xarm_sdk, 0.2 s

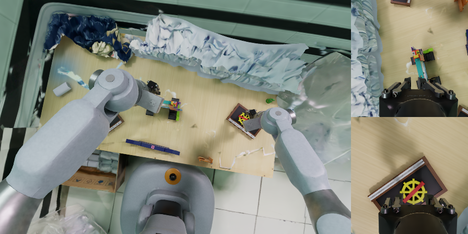R 576 -336 59, 8 -4 -100, 90 44 5, 48. L 585 108 299, 16 -19 -97, -94 28 -21, 17. Camera 473 15 987, 6 2 -100, 15 -99 -1
right.set_servo_cartesian([575.5, -336.3, 59.2, 177.0, 4.2, 116.0])
right.set_gripper_position(400)
left.set_servo_cartesian([585.1, 107.9, 298.6, -168.0, -7.8, -108.1])
left.set_gripper_position(143)

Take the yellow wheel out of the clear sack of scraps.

right.set_servo_cartesian([576.2, -335.8, 56.5, 177.0, 4.2, 116.4])
right.set_gripper_position(698)
left.set_servo_cartesian([585.2, 107.9, 298.5, -168.0, -7.8, -108.1])
left.set_gripper_position(138)
